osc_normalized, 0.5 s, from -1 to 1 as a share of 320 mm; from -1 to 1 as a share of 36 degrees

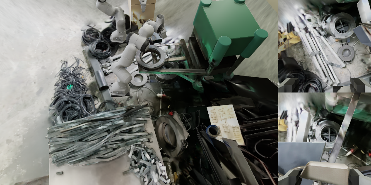R 446 170 250, 8 10 -99, 41 -91 -6, 60. L 278 523 326, 0 0 -100, -1 -100 0, 69. Camera 105 -1332 1781, 3 45 -89, 100 -7 0

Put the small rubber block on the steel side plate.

[-0.047, 0.131, -0.124, 0.000, 0.000, 0.000, -0.40, 0.000, 0.000, 0.000, 0.000, 0.000, 0.000, -0.79]
